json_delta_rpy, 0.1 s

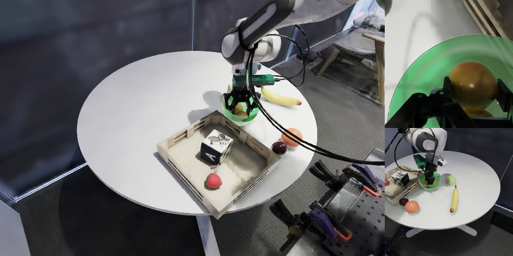R 597 -49 36, -30 20 -93, 55 84 0, 57. Camera 225 498 612, 54 -44 -71, -62 -78 1

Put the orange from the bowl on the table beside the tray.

{"arm": {"position": {"x": 1.1, "y": 1.2, "z": 21.2}, "grip": 0.19}}
